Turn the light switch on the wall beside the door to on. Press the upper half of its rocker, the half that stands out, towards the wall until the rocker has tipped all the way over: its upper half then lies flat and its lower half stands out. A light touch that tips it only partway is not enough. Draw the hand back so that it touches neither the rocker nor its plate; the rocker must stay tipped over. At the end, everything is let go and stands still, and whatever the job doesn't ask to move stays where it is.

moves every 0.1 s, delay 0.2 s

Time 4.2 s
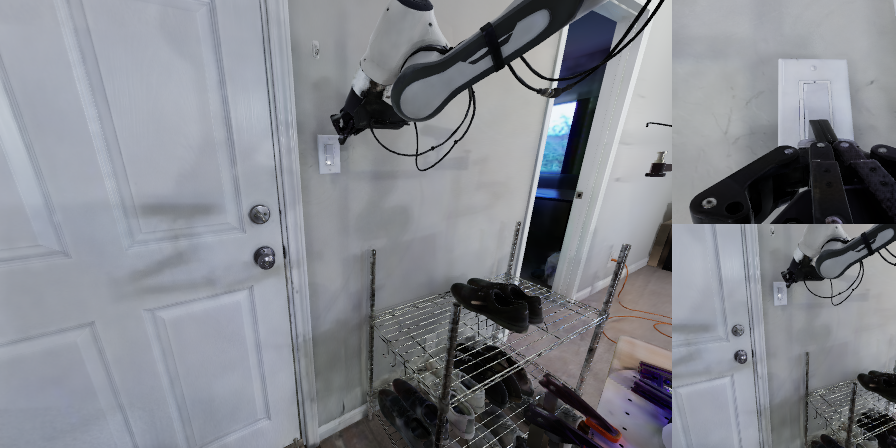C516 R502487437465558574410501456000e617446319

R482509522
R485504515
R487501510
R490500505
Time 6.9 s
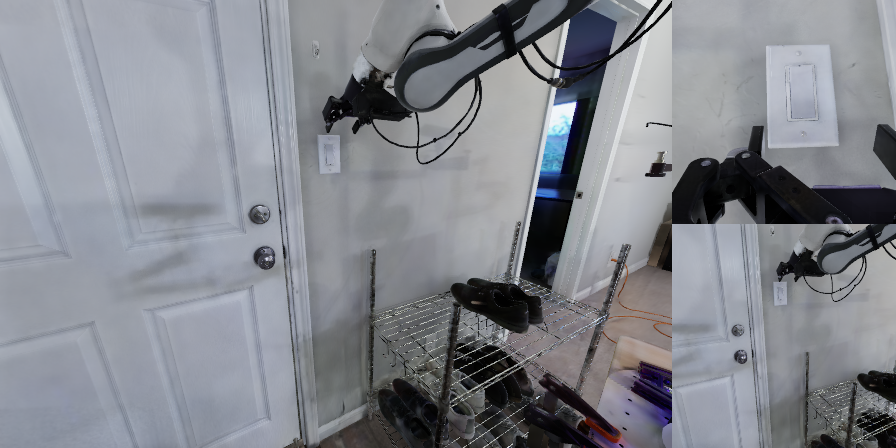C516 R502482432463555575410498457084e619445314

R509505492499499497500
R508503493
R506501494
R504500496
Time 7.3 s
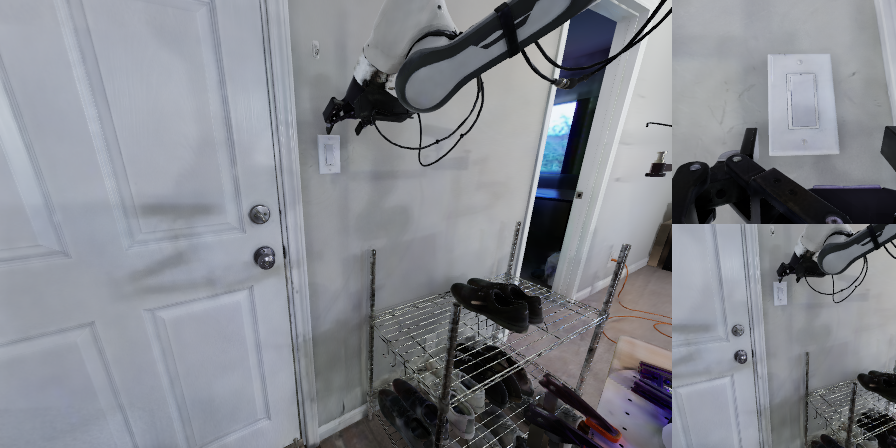C516 R503483431463557574410499456088e619445313

R501501498
R500501500
hold
R498500501
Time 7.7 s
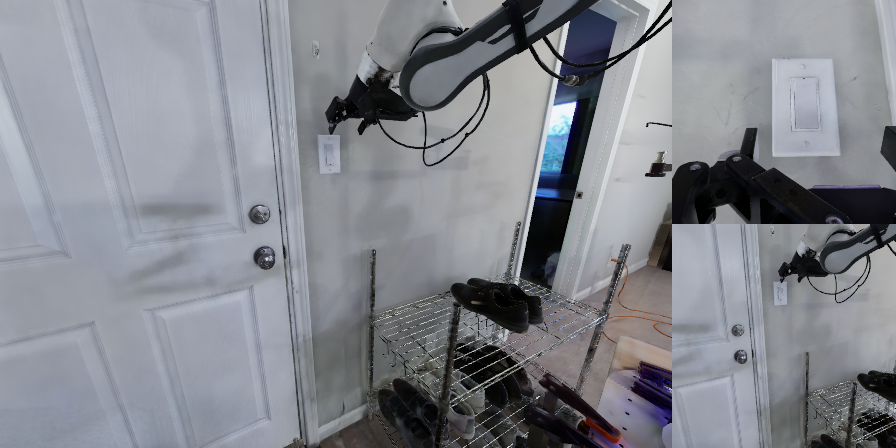C516 R504483429464557574410500456088e620445311

R498500501
R498500501
R498500501
R498500502
R498500502
R498500502
R498500502
R498500502
R498500502
R498500501
R498499501
R498498501
R498498501
R498498501
hold
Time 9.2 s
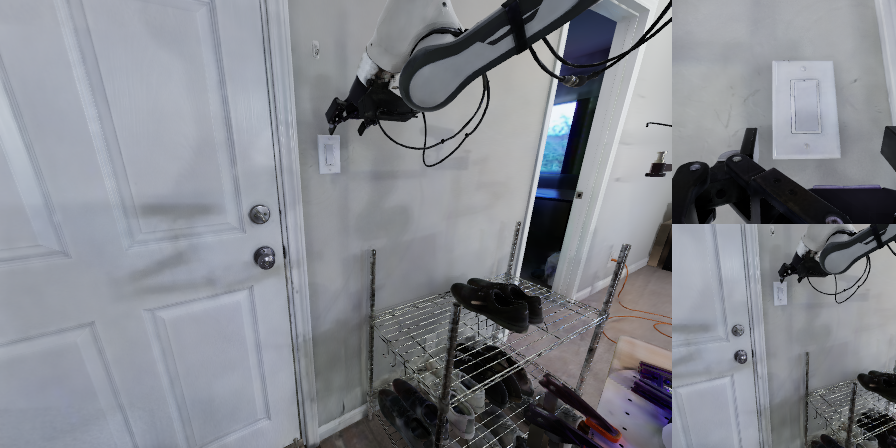C516 R504484430464557574410500456088e620445312

hold
hold
hold
hold
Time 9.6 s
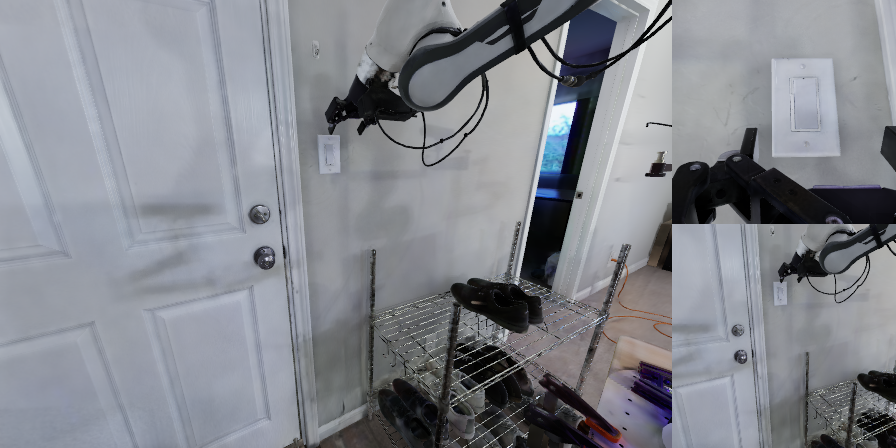C516 R504483430464557574410500456088e620445312

done
